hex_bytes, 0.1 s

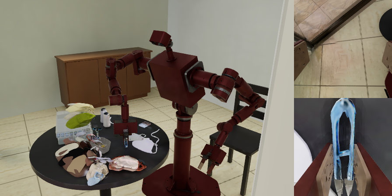R -132 819 1447, 0 100 0, -99 0 -14, 17. L 330 904 1280, -52 73 -44, -42 23 88, 74. Base. Camera 850, 0 34 94, 100 0 0

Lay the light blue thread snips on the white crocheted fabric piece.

7FC7FC82F8147F8808FA0800800800800800800000800800800
